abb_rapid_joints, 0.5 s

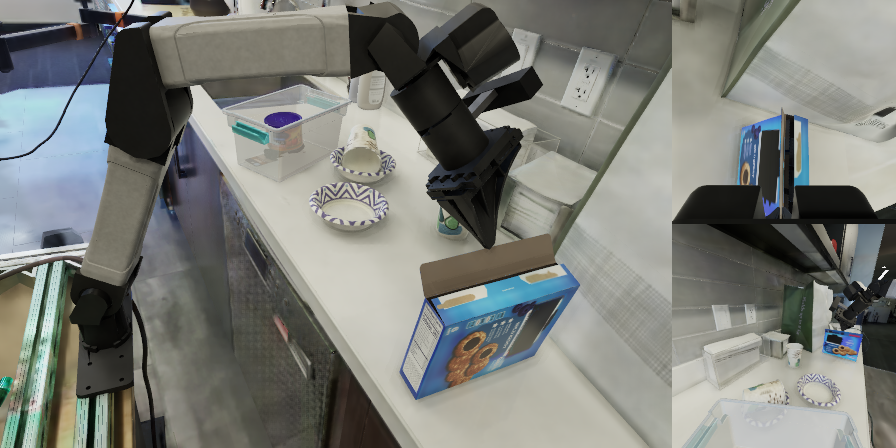R joints -20 112 120 -54 10 -38, 443 -222 184, 59 -40 -71, 5 -85 52, 1. Camera 111 -522 463, 35 75 -56, 92 -37 9
MoveAbsJ [-20.4,111.7,120.1,-54.1,9.5,-37.5], vmax, fine, tool0;
g_MoveTo 0.7;

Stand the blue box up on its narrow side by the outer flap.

MoveAbsJ [-20.7,112.1,120.1,-55.3,8.2,-38.0], vmax, fine, tool0;
g_MoveTo 52.0;
